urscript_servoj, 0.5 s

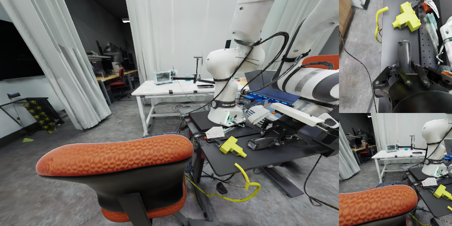R joints 72 19 48 -161 -54 140 -8, -213 -117 -11, 9 43 -90, 99 1 11, 46. Camera -469 408 364, 87 -14 -48, -19 -98 -5
servoj([1.2640, 0.3252, 0.8427, -2.8053, -0.9460, 2.4355, -0.1458])
rq_move(121)

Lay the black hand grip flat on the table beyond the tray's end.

servoj([1.2076, 0.2685, 0.8493, -2.8451, -0.9399, 2.4660, -0.1995])
rq_move(236)
